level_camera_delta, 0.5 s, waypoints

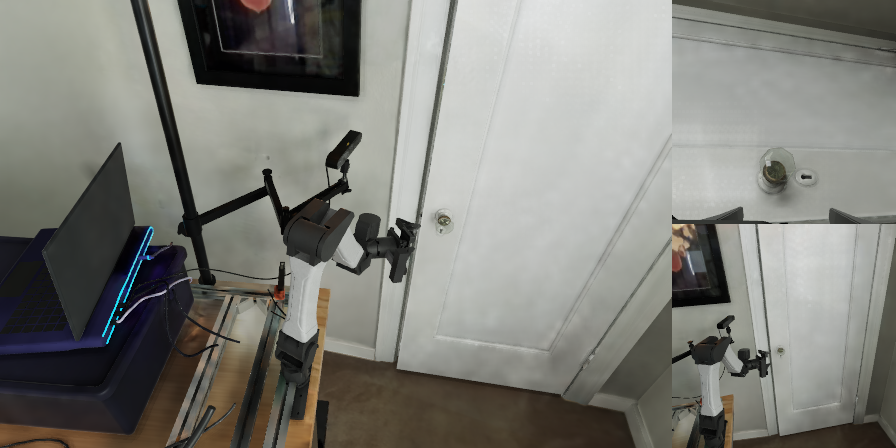R 224 760 889, 95 17 27, -13 98 -16, 74. Camera 892, 0 62 78, 100 0 0

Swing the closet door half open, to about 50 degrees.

R506508533519508495500
